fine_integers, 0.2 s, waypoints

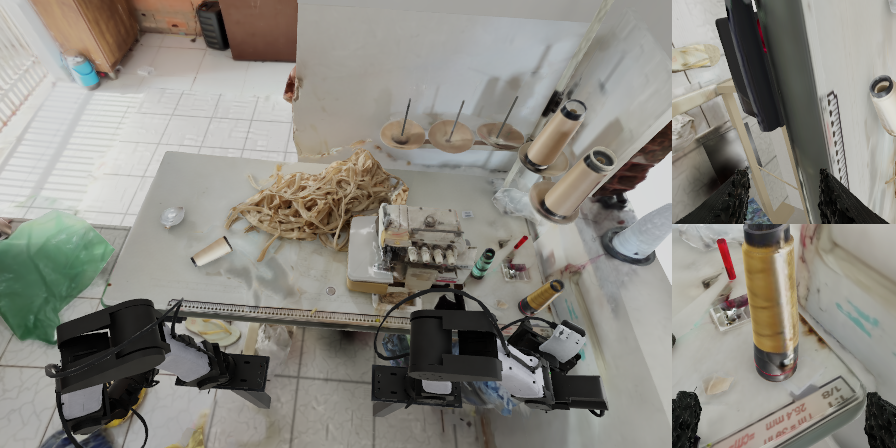R 123 -502 105, 81 -40 -42, -46 -89 -5, 81. L 51 396 29, 81 7 -59, 59 -25 77, 37. Camera -138 -25 926, 53 1 -85, 7 -100 3
12306,-50236,10488,24043,-6235,15510,8073,5112,39626,2857,18870,15183,10223,3680

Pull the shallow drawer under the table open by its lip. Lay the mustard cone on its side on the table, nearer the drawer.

12574,-50154,11401,23753,-5478,15991,8034,5423,40707,664,16127,14831,11400,3604
